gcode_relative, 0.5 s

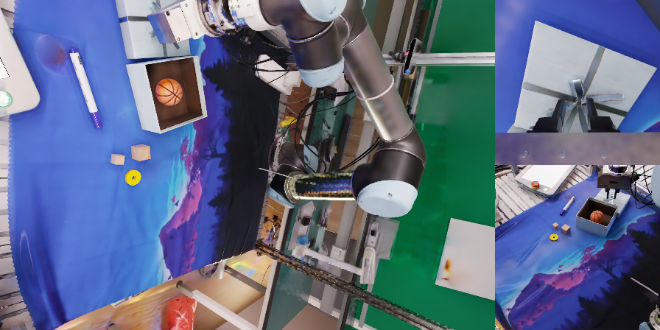R 639 -263 47, -1 -1 -100, -75 -66 1, 27. Camera 991 -52 579, -81 11 -58, -59 -17 79

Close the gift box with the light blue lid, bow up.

G91 G1 X0.6 Y-1.6 Z12.4 A0.1 B0.0 C0.0 S0.0
